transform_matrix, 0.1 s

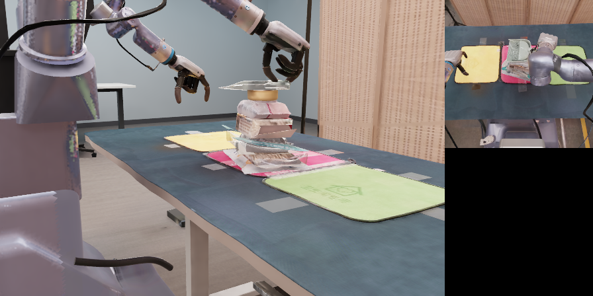R 492 -83 205, 16 54 -83, 96 -29 0, 18, tips -33 95 110, -53 115 132, -60 81 103, -62 71 73, -74 69 56. L 439 307 137, 9 -33 -94, 97 26 0, 97, tips 4 60 143, 14 147 150, 30 78 108, 41 74 87, 54 72 71. Camera -102 -858 246, 48 85 -20, 87 -49 0
right matrix: 0.244 0.956 0.165 0.492 0.790 -0.294 0.538 -0.083 0.563 -0.001 -0.826 0.205; gripper: 0.018; thumb: -0.033 0.095 0.110; index: -0.053 0.115 0.132; middle: -0.060 0.081 0.103; ring: -0.062 0.071 0.073; little: -0.074 0.069 0.056
left matrix: -0.246 0.965 0.089 0.439 0.907 0.262 -0.330 0.307 -0.342 0.000 -0.940 0.137; gripper: 0.097; thumb: 0.004 0.060 0.143; index: 0.014 0.147 0.150; middle: 0.030 0.078 0.108; ring: 0.041 0.074 0.087; little: 0.054 0.072 0.071

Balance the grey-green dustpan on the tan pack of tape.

right matrix: 0.243 0.956 0.164 0.492 0.791 -0.293 0.538 -0.083 0.562 -0.001 -0.827 0.205; gripper: 0.052; index: -0.054 0.117 0.133; middle: -0.059 0.080 0.103
left gripper: 0.103; index: 0.014 0.146 0.150
